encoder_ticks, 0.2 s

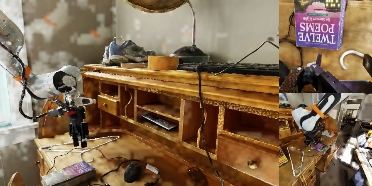R joints 4 39 0 -94 -20 125 25, 656 -7 90, -10 -30 -95, 12 94 -31, 70. Camera 232 -658 461, 77 61 -18, 62 -79 1
2092,2490,2053,978,1823,3467,2331,70

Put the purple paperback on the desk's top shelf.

2262,2409,1983,818,1625,3445,2542,85
